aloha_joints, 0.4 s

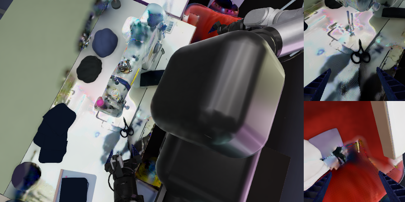R joints 69 -58 -15 -97 51 -18 -57, 2 -575 16, 41 -4 -91, 84 -36 40, 98. L joints 2 97 -55 -136 -80 14 -35, 227 191 105, 49 -63 -60, -79 -61 -1, 96. Camera 133 57 899, 7 -16 -98, -92 -39 0
[0.041, 1.689, -0.954, -2.369, -1.400, 0.248, -0.608, 0.93, 1.211, -1.008, -0.253, -1.689, 0.898, -0.317, -0.994, 0.95]

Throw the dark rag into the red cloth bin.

[0.041, 1.689, -0.954, -2.369, -1.400, 0.248, -0.608, 0.93, 1.480, -0.998, -0.490, -1.853, 0.841, -0.386, -0.969, 0.95]
